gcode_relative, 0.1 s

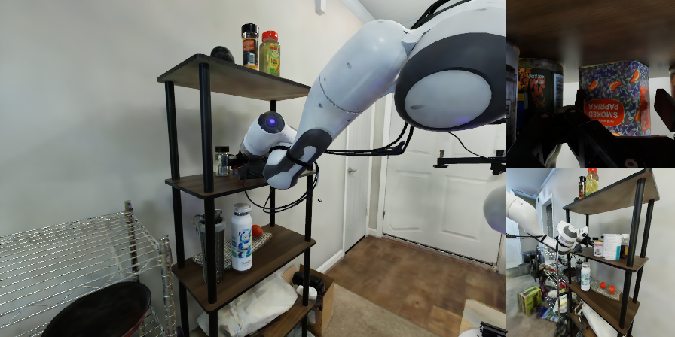R 793 48 383, 83 -32 -46, 36 93 0, 69. Camera 128 552 504, 75 -64 -16, -65 -76 0

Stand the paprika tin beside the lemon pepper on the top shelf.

G91 G1 X-0.1 Y0.5 Z-0.5 A0.0 B0.0 C0.0 S69.1
